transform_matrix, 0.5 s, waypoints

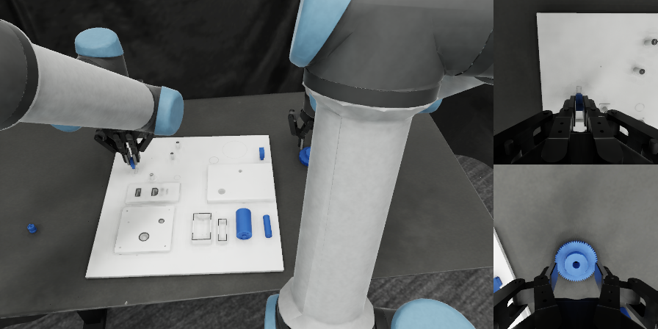R 529 -259 50, 0 0 -100, -36 -93 0, 46. L 540 168 59, 0 0 -100, -8 -100 0, 9. Camera -130 2 726, 67 -10 -74, -15 -99 0
right matrix: 0.934 -0.357 0.002 0.529 -0.357 -0.934 0.000 -0.259 0.001 -0.001 -1.000 0.050; gripper: 0.046
left matrix: 0.997 -0.081 -0.004 0.540 -0.081 -0.997 0.001 0.168 -0.004 -0.001 -1.000 0.059; gripper: 0.009

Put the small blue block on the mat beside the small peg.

left matrix: 0.997 -0.080 0.005 0.543 -0.080 -0.997 -0.003 0.167 0.005 0.003 -1.000 0.065; gripper: 0.000
